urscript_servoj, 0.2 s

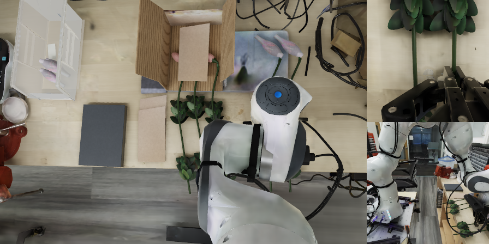R joints -3 29 -7 -121 -2 147 -8, 543 -108 20, -9 -7 -99, -1 100 -7, 8. Camera 469 -8 865, 12 15 -98, 2 -99 -15
servoj([-0.0503, 0.5069, -0.1178, -2.1188, -0.0333, 2.5624, -0.1366])
rq_move(232)

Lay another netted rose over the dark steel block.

servoj([-0.0490, 0.5008, -0.1188, -2.1210, -0.0339, 2.5586, -0.1343])
rq_move(237)
